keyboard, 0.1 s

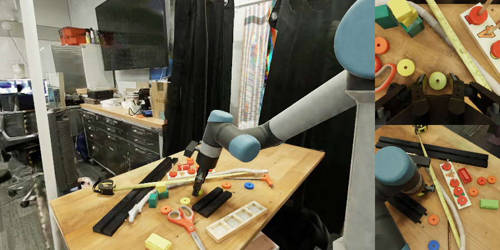R 29 414 646, -27 96 8, 28 0 96, 46. Camera 437, 0 25 97, 100 2 0

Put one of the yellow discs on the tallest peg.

> x40
